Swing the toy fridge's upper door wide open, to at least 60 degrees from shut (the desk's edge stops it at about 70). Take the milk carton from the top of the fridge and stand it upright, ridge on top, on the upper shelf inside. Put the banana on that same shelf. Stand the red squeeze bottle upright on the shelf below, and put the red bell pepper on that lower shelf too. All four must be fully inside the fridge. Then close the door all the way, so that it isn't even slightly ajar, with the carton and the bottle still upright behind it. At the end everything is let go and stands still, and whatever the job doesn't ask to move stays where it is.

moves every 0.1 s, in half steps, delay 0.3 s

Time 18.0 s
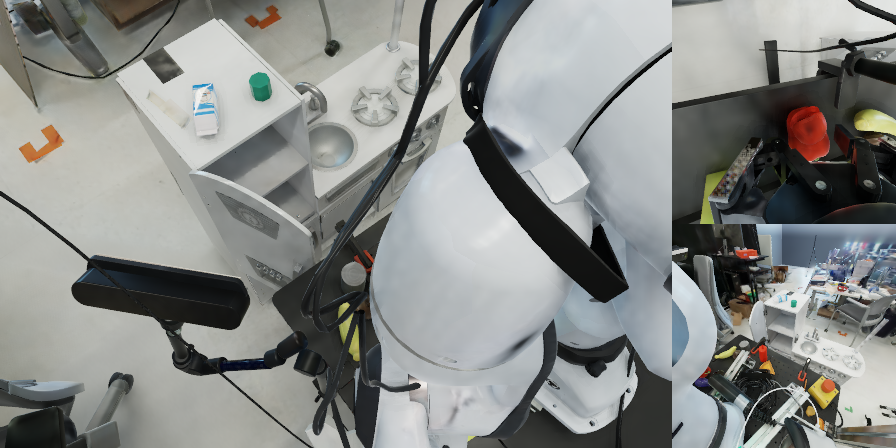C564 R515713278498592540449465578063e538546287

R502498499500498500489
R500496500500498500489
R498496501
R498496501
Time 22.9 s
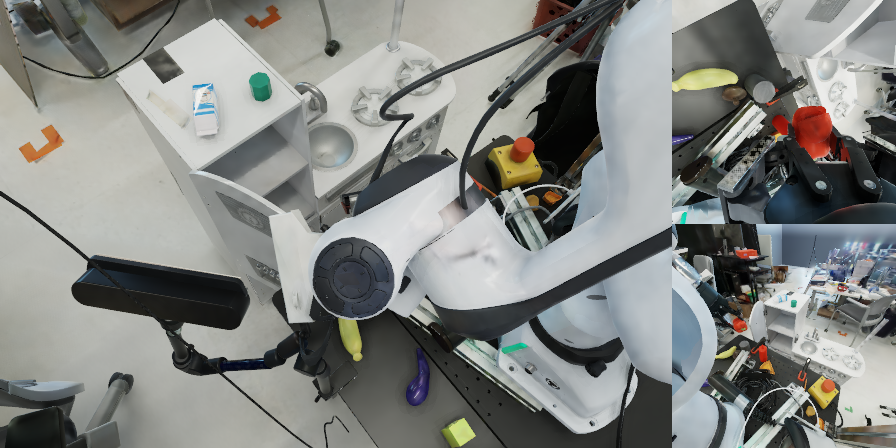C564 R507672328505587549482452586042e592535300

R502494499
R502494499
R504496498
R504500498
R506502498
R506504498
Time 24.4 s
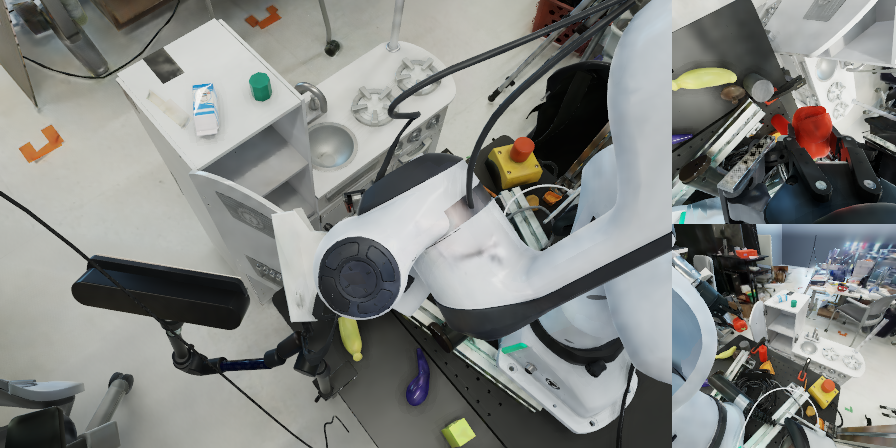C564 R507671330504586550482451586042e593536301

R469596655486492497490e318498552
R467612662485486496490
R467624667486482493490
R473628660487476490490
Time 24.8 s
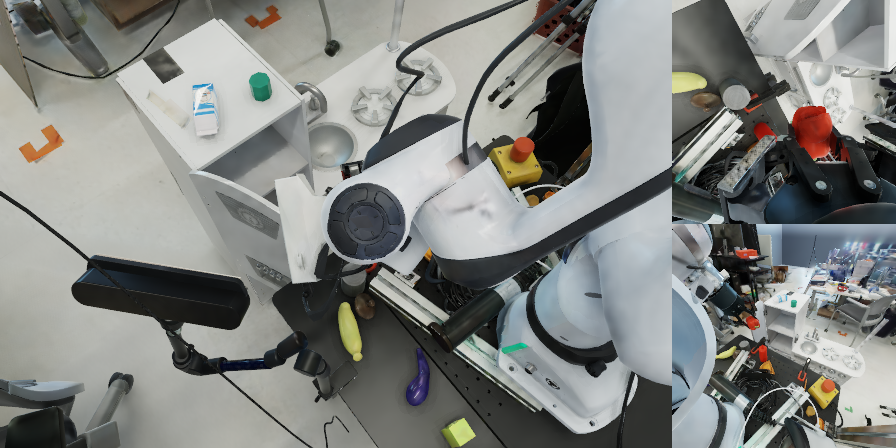C564 R504675346499588547482453587042e584535304

R480630650487474490490
R480628626487472490490
R482624606488474492490
R477622579487480495490
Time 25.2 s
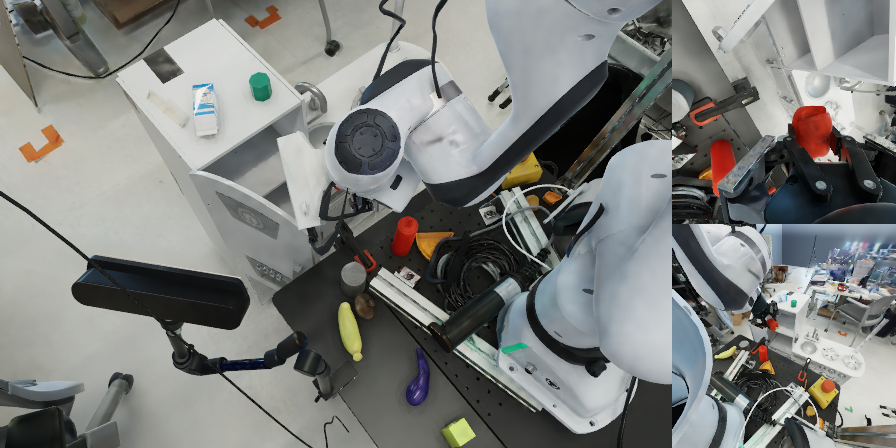C564 R501688369494591542473458587042e562538313

R474622561485482496490
R468628547482484494490
R464636537479484496490e399622595
R460652528477484497490
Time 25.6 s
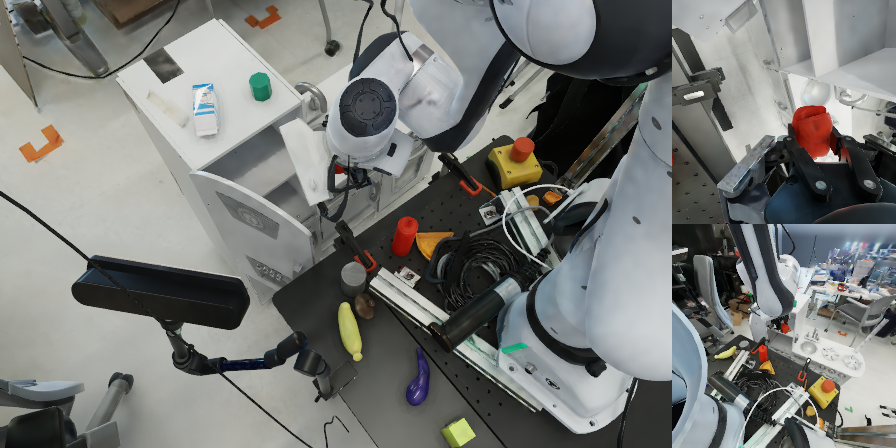C564 R499701382491592537461462584042e543548325

R459664520476486499490
R460676508477486501490
R462682499475488502490
R467678490476490504490e488654618
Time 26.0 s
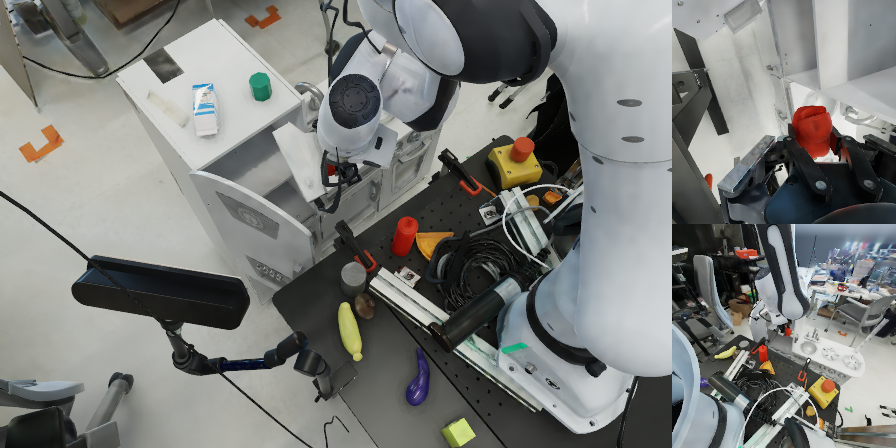C564 R492715388489594531453468582042e532561336

R470670487478492505490
R472662480481490506490
R475654478483490507490
R477646477486490508490
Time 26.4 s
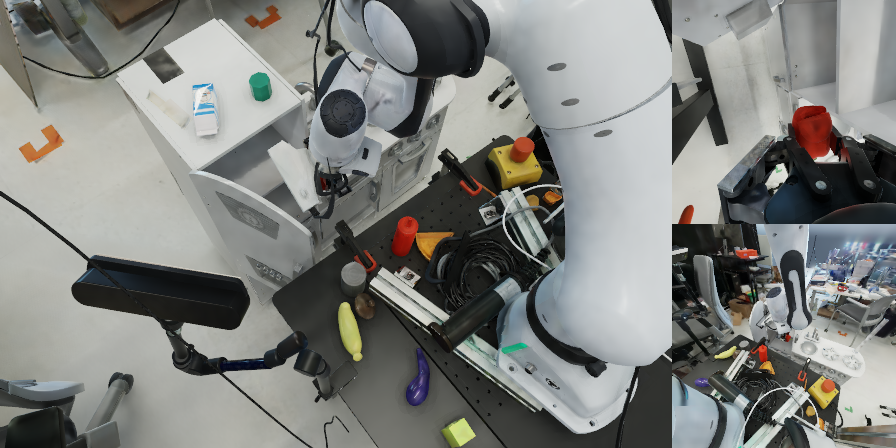C564 R487735389486596522448474581042e529578351

R479640476486490508490
R481634476486492508490e517638549
R483632475488492507490
R482628473491492508490
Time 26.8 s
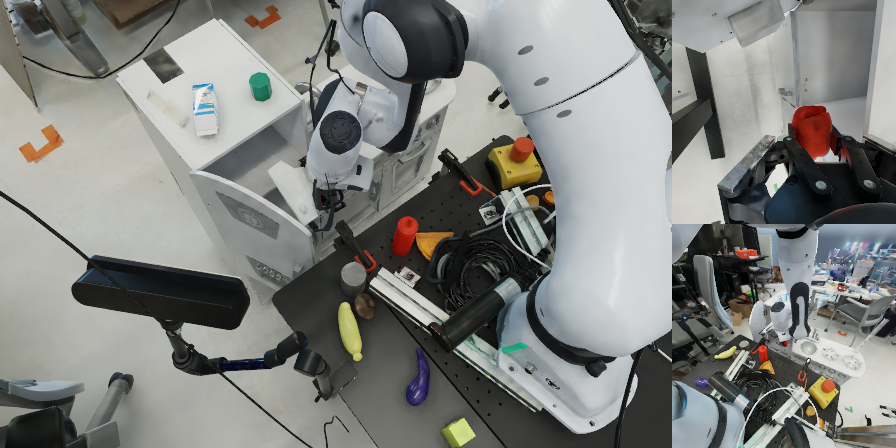C564 R483752388482597518443475579042e530594360

R481624471491492508490
R482618473492492508490e517628519
R483614477494492507490
R481608482497490508490
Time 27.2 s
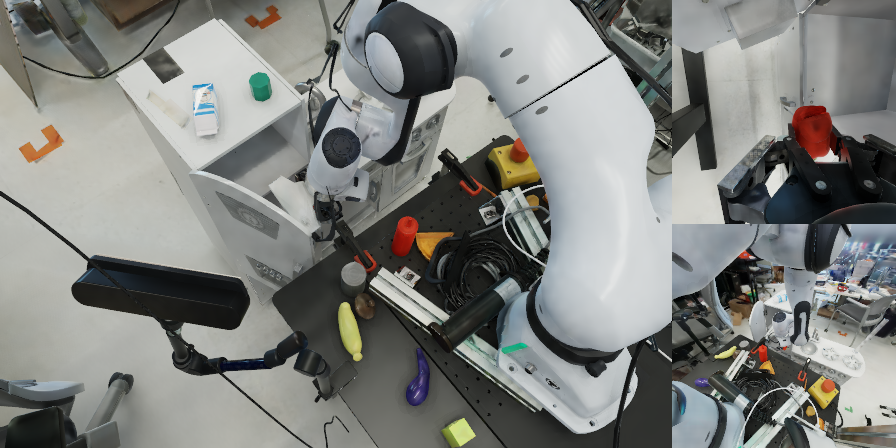C564 R479765387478596515439474575042e532608365

R480606485499488509490
R480600493506484508490
R481596502509482507490e517608495
R478584520519480505490e513596490
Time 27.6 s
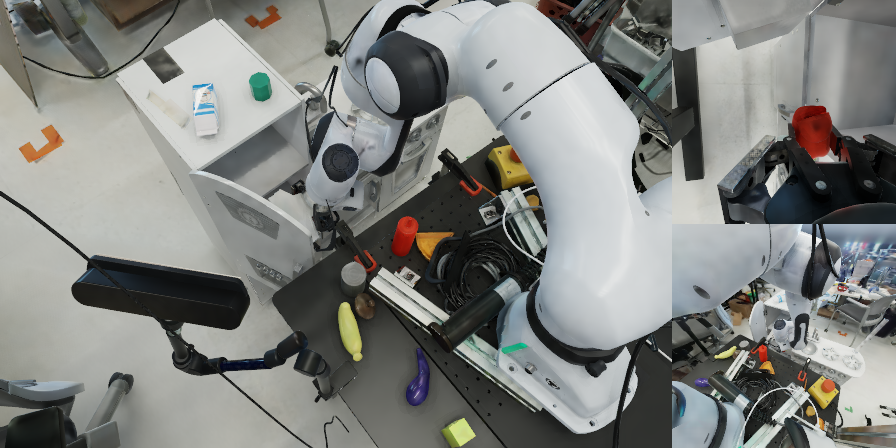C564 R475776388475595516435471570042e533620366

R472574536528478505490
R465562545535480505490
R464552548538482503490
R470552541535492500490e477560466
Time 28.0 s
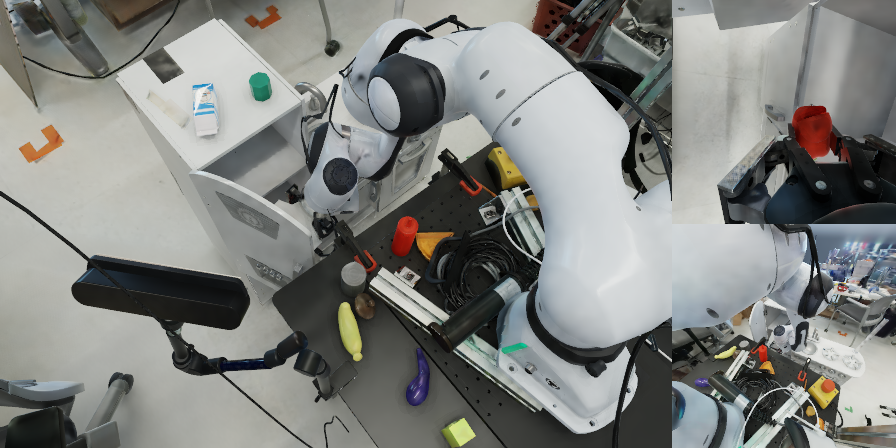C564 R471783395470592525428461557042e533629365

R474554535532498499490e465562454
R479560522527502497490
R483564512521508498490
R494568502514512498490
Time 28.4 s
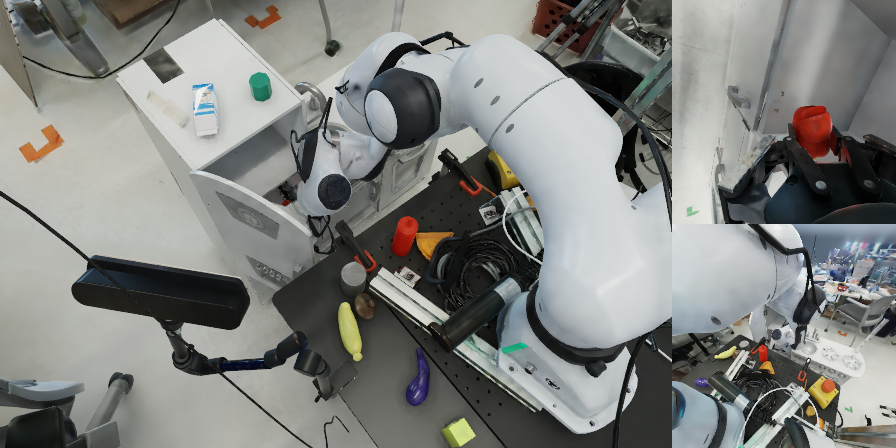C564 R463784407466584543425449542042e531634362

R508572499508514499490
R519574494503512497490e496576460
R527574493500512496490e499574463
R528570488498508496490
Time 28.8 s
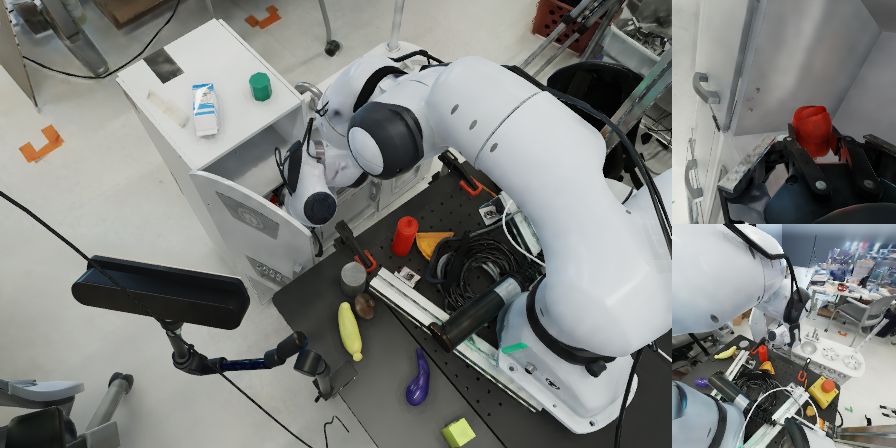C564 R456786412466577554426443535042e526639356

R525566478496506495490
R528562475492506497490
R534558472492506497490
R536556472489504496490
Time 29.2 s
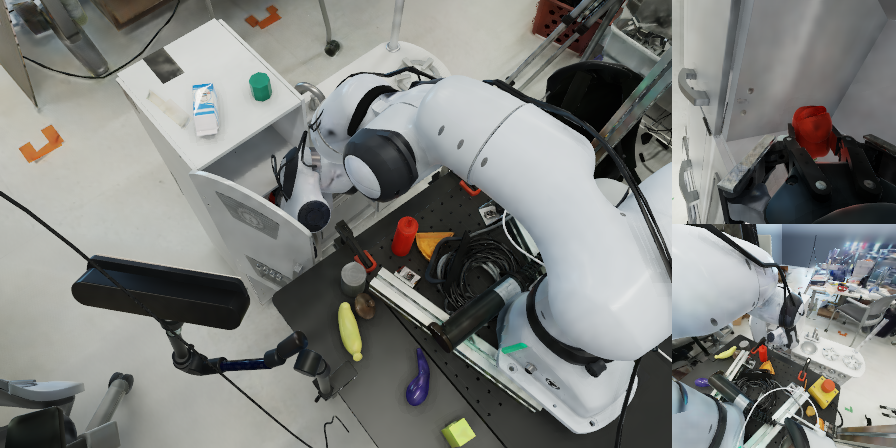C564 R455788415468575558427441535042e524644353

R537554469489504496490
R537554469489504496490
R534548472491504495490
R524536481494502496490
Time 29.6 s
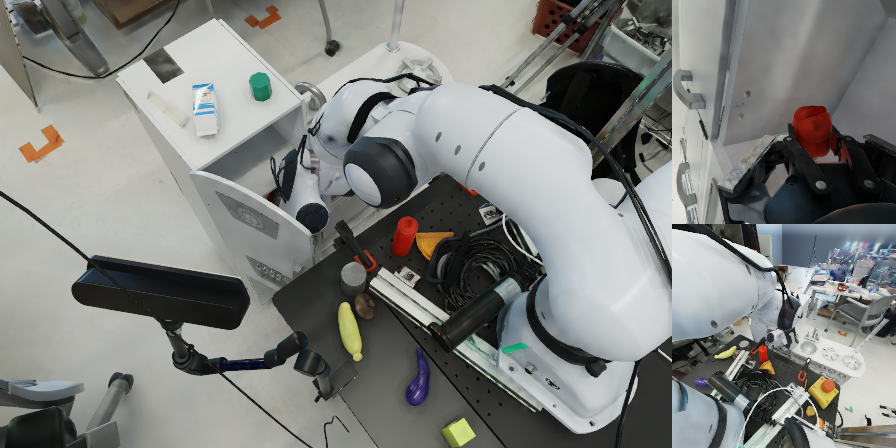C564 R455790415468575558428441536042e525646352

R511518491
hold
R498494505
R498492505
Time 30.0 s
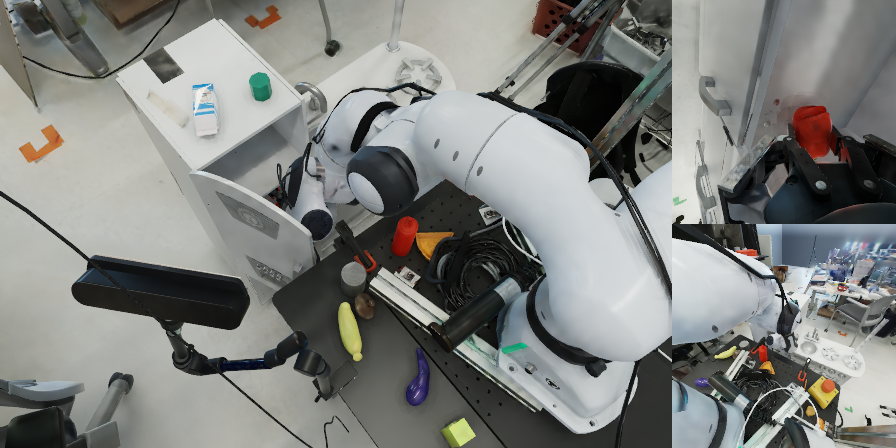C564 R460796411471577556427444539042e526650351

R500494500
R501496497
R500498496
R500498496
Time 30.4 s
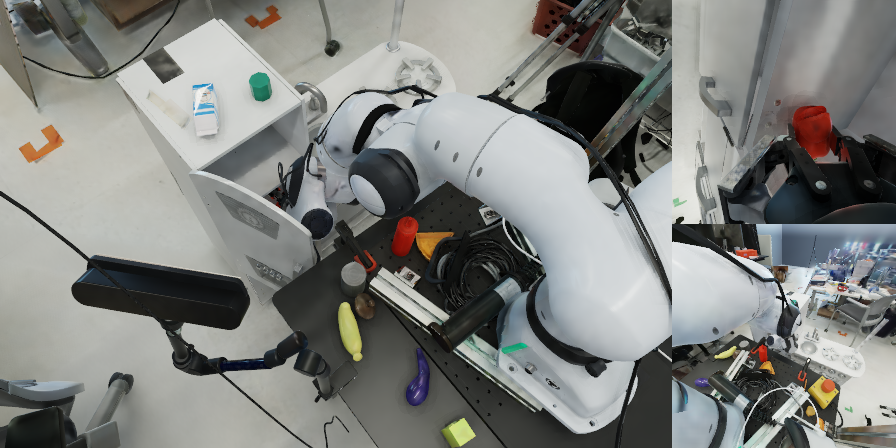C564 R459796412470577556427444539042e526651351

R500498496
R500498496
R503498497
R504498498
R504498498
R503496501
R501496502
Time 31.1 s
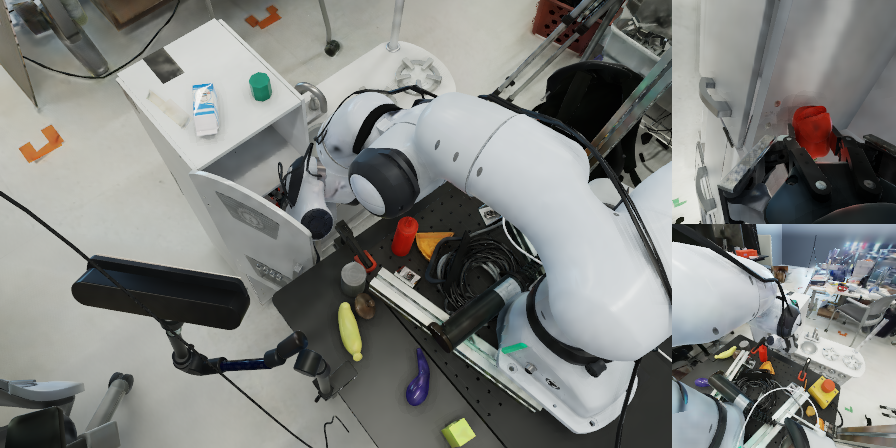C564 R459796411470578556427444539042e526650351

hold
hold
hold
hold
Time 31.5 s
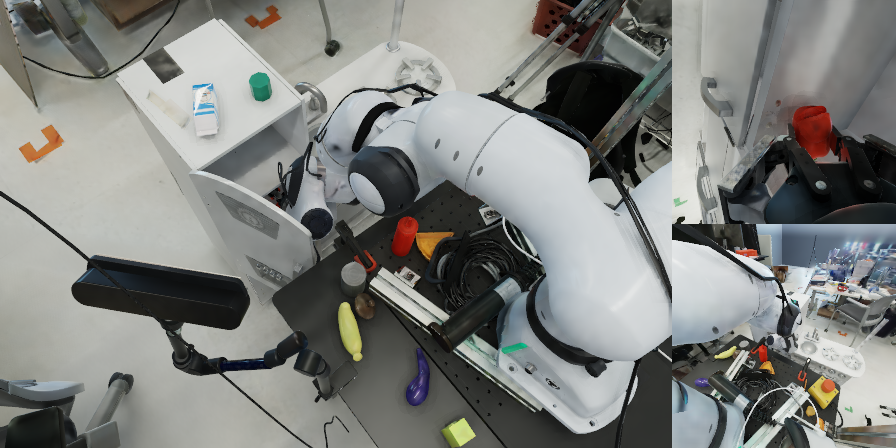C564 R459796411470578555427444539042e526650351

hold
R501502502501500502536
R501502502501500502536
R501502502501500502536
